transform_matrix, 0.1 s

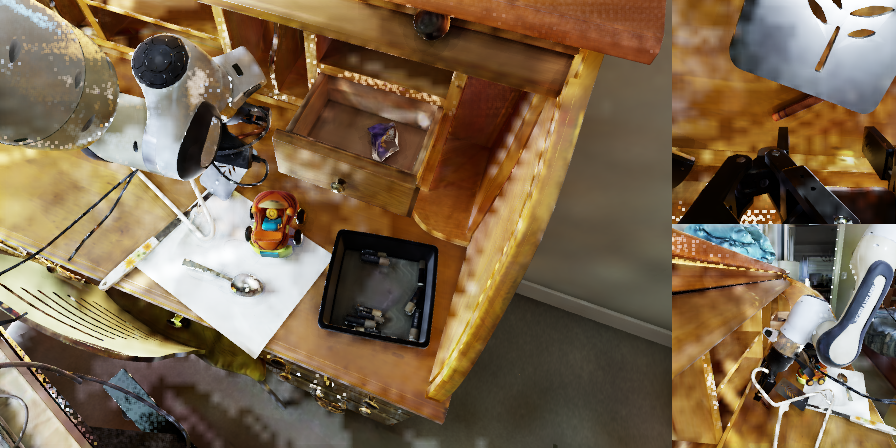R 697 182 42, 44 25 -86, -46 89 2, 54. Camera 373 -328 700, 35 30 -89, 64 -76 -1
matrix: -0.772 -0.460 0.439 0.697 -0.386 0.888 0.251 0.182 -0.505 0.024 -0.863 0.042; gripper: 0.054

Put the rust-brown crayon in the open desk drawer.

matrix: -0.779 -0.459 0.427 0.692 -0.383 0.888 0.256 0.184 -0.496 0.035 -0.867 0.026; gripper: 0.053
